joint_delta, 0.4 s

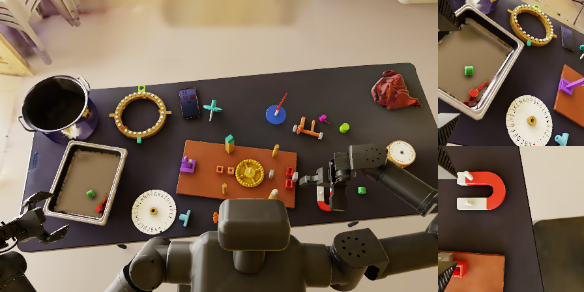R joints -68 -82 87 -117 29 -44 68, 301 -306 101, 2 1 -100, 8 100 1, 108. L joints 60 41 79 -94 13 -22 -85, 187 608 242, 53 -27 -81, -82 -42 -40, 108. Camera -47 52 1351, 39 2 -92, 1 -100 -2

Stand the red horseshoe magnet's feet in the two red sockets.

R531452521545619444372500
